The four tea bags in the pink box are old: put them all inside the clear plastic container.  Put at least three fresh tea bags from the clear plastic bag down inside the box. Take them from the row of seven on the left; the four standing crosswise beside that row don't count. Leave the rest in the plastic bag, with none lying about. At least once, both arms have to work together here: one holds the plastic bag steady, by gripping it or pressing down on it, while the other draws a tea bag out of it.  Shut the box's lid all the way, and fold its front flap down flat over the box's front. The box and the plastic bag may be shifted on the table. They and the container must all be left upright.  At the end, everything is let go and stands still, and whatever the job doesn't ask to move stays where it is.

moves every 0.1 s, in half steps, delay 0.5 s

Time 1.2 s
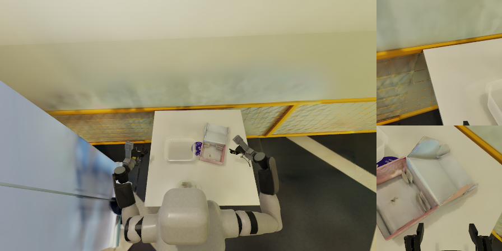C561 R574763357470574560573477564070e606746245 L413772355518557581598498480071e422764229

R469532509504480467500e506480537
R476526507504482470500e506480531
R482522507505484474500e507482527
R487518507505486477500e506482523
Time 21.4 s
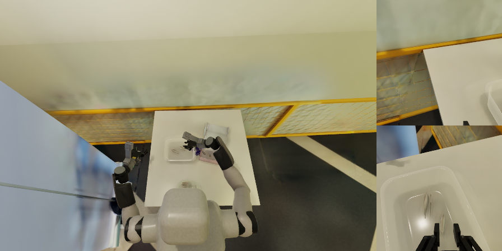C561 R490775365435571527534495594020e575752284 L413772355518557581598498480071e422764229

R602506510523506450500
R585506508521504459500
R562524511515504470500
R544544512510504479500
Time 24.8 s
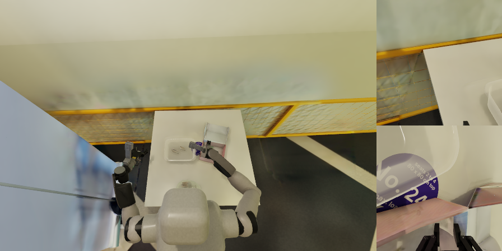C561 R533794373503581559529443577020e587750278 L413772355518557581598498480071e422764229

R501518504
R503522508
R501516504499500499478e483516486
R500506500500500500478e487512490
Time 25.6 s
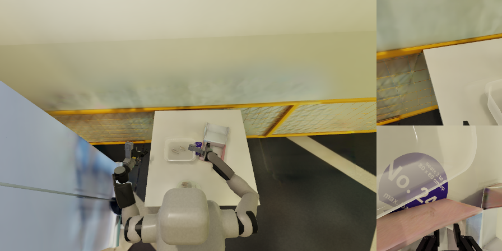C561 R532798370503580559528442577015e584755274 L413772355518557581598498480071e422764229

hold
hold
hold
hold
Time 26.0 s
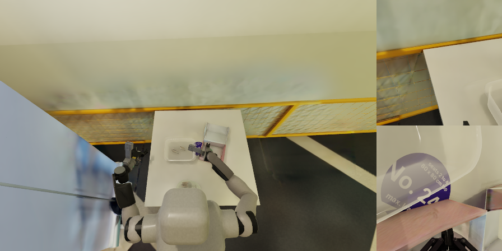C561 R531799370503581559528443577000e583756273 L413772355518557581598498480071e422764229

R499498499500500500522
R499494499500500500522
R499490499501500501517
R501490499e494506492
R501492499e491508492
R494496494
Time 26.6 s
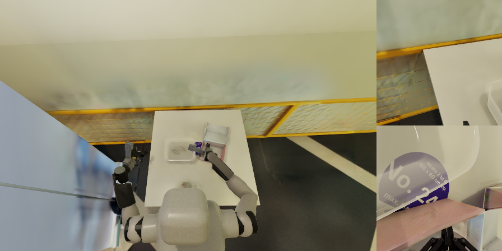C561 R532799370503581559528443577000e583756273 L413772355518557581598498480071e422764229

R496494496
R499494499
R500492500
R500490503
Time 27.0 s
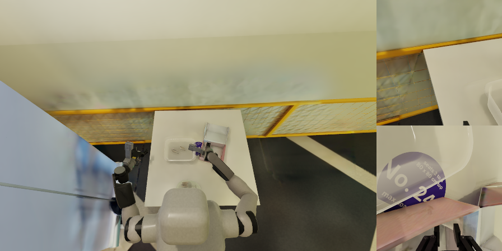C561 R532797370503580560528442576020e583756273 L413772355518557581598498480071e422764229

R500490503e492504500
R501490504e490506499
R497492500
R497494500
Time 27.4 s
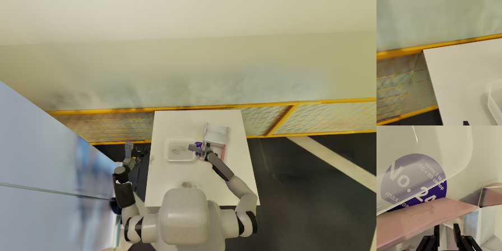C561 R531796369503581559528443577020e583756272 L413772355518557581598498480071e422764229

R499494501
R500494506
R503494508
R503496508
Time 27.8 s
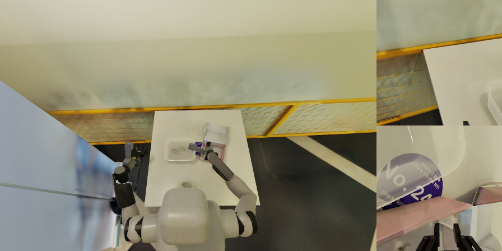C561 R532794370503580559528442577020e582756273 L413772355518557581598498480071e422764229

R503496508
R503498508
R503498508
R501502507
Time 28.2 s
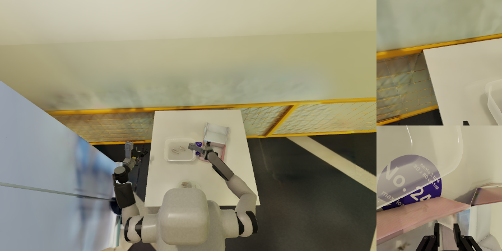C561 R531793370503580559528442577020e582756273 L413772355518557581598498480071e422764229

R500506506
R500508506
R500506503
R499508501
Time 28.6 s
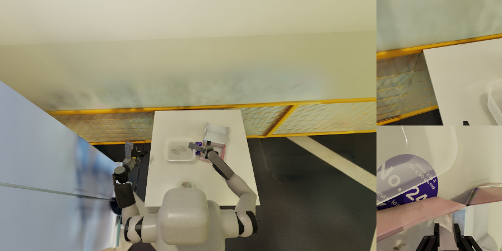C561 R532792372503580559528442577020e582756274 L413772355518557581598498480071e422764229

R499510501
R499512499
R500512497
R499512496e489510489
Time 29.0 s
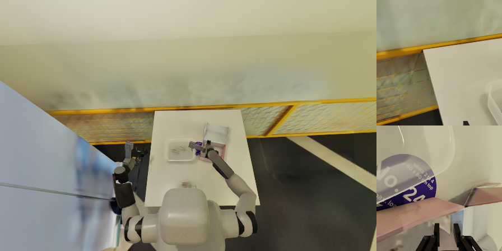C561 R532793373503580560528442577020e582756274 L413772355518557581598498480071e422764229

R499512496e487510490
R497512494
R499510493
R498508490
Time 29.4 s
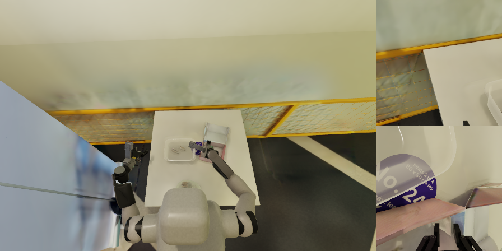C561 R532793373503580560528442576020e581756274 L413772355518557581598498480071e422764229

R497508489
R498508490
R497510489
R498510487
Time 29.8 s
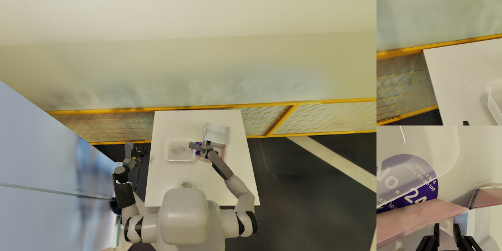C561 R532795373503580560528442576021e580757273 L413772355518557581598498480071e422764229

R497510489
R498510490
R499510493
R499510493
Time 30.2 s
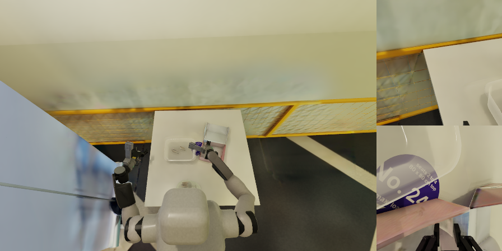C561 R532795372503580560528442576021e580758272 L413772355518557581598498480071e422764229

R499510493
R500510494
R500508494
R500508494
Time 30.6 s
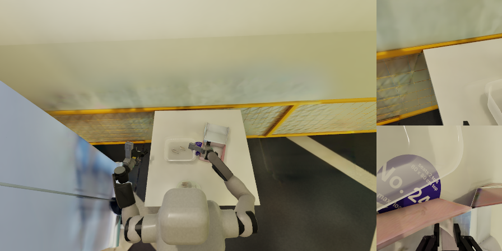C561 R532795372503580560528441576021e580758272 L413772355518557581598498480071e422764229

R500508494
R497508489
R497506483
R497506480
R496508482
R497506489
R499506493
R501504496
R501504496
R500504497
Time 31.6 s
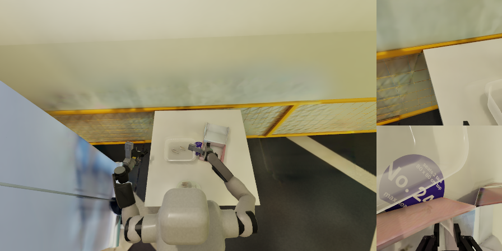C561 R531795369503580560528442576021e581758271 L413772355518557581598498480071e422764229

R501504499
R501504499
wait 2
R501502499506500497500
R501502499513500496500
R499504496516500496500
R496506496514500497500
R496502496507498499500e477520466
R497500497e476516476
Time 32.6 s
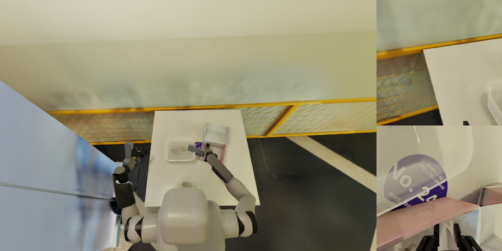C561 R531795368503580561528441576021e581758269 L413772355518557581598498480071e422764229

hold
hold
hold
hold
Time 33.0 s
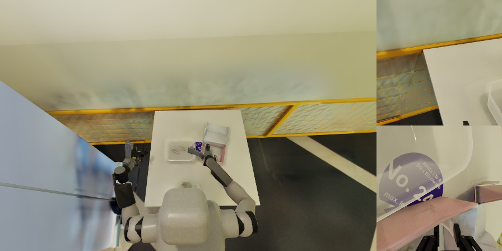C561 R531795368506573568525433570021e580760265 L413772355518557581598498480071e422764229

R500496500
R500494500
R500494500
R500494500e491504494
